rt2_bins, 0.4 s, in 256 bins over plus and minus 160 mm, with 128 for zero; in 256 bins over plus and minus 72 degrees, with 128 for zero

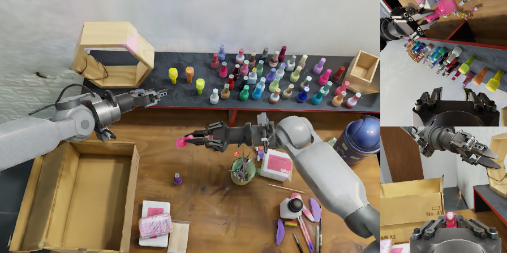R 490 3 222, 2 97 -25, 100 -4 -8, 17. L 604 66 311, 54 -76 -37, 47 63 -62, 42. Camera 109 -12 1076, 44 1 -90, 2 -100 0

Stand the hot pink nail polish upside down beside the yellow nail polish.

0 139 132 176 155 132 123 255 110 144 154 110 143 134 134
